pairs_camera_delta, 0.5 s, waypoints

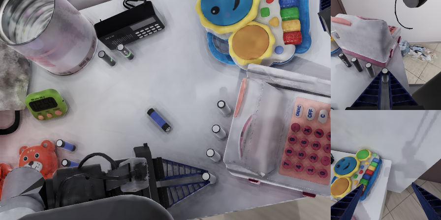R 267 -187 703, -14 -55 82, 87 -46 -16, 103. L 60 108 810, 98 -12 14, 16 94 -29, 15. Camera 835, -30 -24 -92

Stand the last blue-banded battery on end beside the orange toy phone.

L: position x=-9 y=+0 z=-10 rotation rx=-0.7 ry=+0.4 rz=-0.1 grip=+15
